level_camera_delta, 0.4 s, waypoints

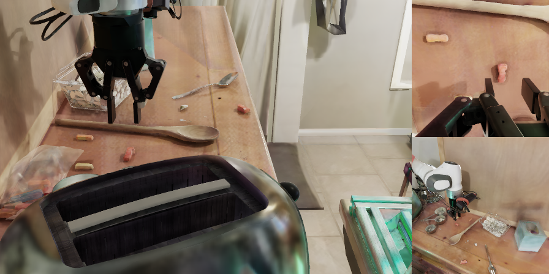R -130 337 742, 0 100 0, 99 0 -11, 37. Camera 702, 0 45 89, 100 0 0

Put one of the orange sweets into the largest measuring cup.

R504563495500500499499
